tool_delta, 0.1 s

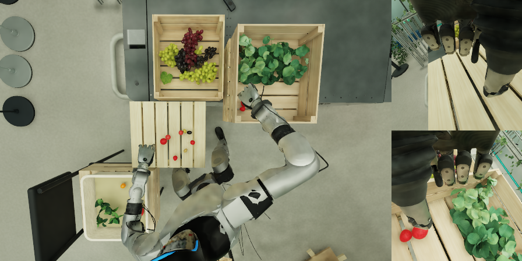R 231 672 75, 30 95 -5, -66 24 71, 57, tips -16 57 143, -14 134 146, -20 81 88, -31 82 80, -48 89 77. L -231 757 -186, -2 100 -9, 12 9 99, 48, tips 3 62 144, 3 126 144, 11 84 89, 24 88 82, 39 94 78. Camera 987, 0 99 -10, 100 0 0

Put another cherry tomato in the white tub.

R536510481496503492503t500500500i500500500r500500500 L486516507500500495504t500501500
